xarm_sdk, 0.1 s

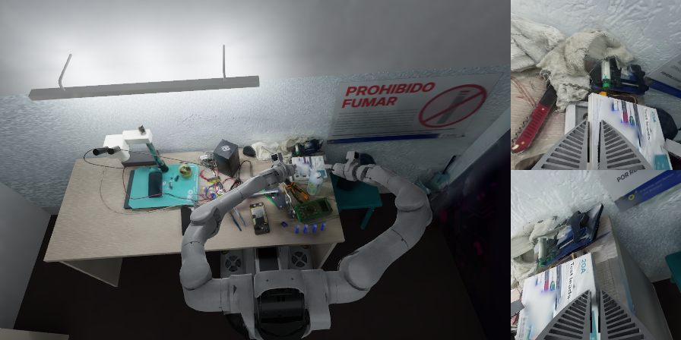R 670 -342 52, 59 37 -71, -9 -85 -52, 10. L 688 -167 57, 59 -44 -67, -5 -86 51, 13. Camera -146 49 1367, 53 -1 -85, -6 -100 -2
right.set_servo_cartesian([670.3, -342.1, 51.7, -144.0, -28.0, -25.2])
right.set_gripper_position(69)
left.set_servo_cartesian([688.2, -166.6, 56.7, 142.7, -32.0, 18.9])
left.set_gripper_position(94)

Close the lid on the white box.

right.set_servo_cartesian([669.9, -329.0, 52.0, -143.5, -27.9, -25.3])
right.set_gripper_position(45)
left.set_servo_cartesian([684.0, -162.2, 56.1, 142.1, -31.5, 18.6])
left.set_gripper_position(84)
